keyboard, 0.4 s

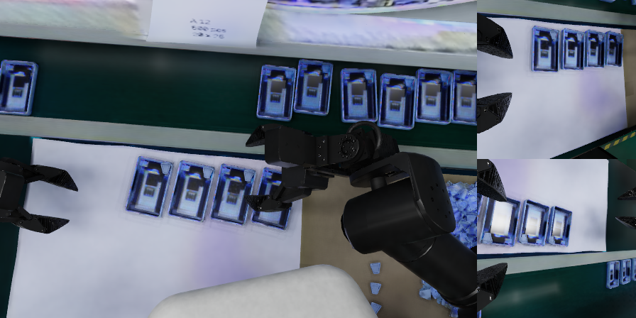R 12 820 123, -65 76 2, 4 0 100, 85. L -292 819 65, 52 85 -12, -22 0 -98, 48. Camera 953, 0 98 17, 100 0 0

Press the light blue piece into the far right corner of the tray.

esc
